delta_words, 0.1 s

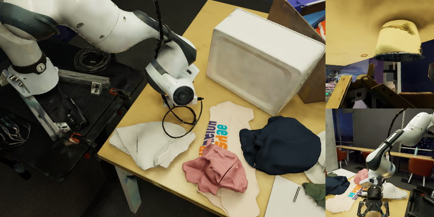R 48 735 777, -5 52 86, -100 4 -9, 81. Camera 794, 0 79 61, 100 0 0

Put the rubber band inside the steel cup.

R left 50 up 41 away 20 tipnear 17 ccw 15 tipright 5 close 6
